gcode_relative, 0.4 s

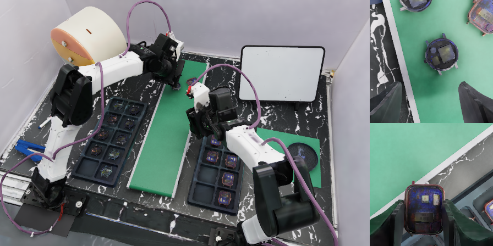R 318 -80 105, 47 62 -63, 80 -61 0, 35. L 501 64 88, 62 -12 -78, -18 -98 1, 54. Camera -192 -159 888, 54 13 -83, 23 -97 0

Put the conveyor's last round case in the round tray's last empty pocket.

T1 G91 G1 X-95.5 Y-41.7 Z-7.6 A1.8 B-0.3 C-28.8 S23.2
T2 G91 G1 X17.7 Y-10.7 Z-8.8 A0.1 B-0.3 C0.2 S54.3
